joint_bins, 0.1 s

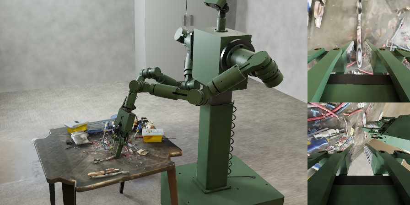R joints 119 -124 73 82 -4 -65 39, 574 -26 118, 63 54 -55, 1 71 71, 27. L joints -138 -116 138 -41 -3 83 -67, 623 129 22, 33 10 -94, 28 -96 0, 30. Camera 992 1674 860, -32 -88 -34, -94 34 0

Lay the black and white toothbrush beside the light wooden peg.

128 128 128 128 128 128 128 83 128 128 128 128 128 128 128 79
